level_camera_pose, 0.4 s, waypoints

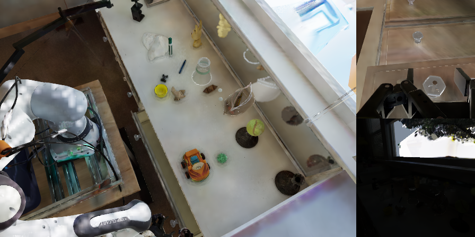R -38 1054 -40, 43 86 28, -42 -9 90, 60. Camera 877, 0 91 40, 100 0 0
R490764240543586528458491590060

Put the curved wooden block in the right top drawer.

R487753238542586528458491590060
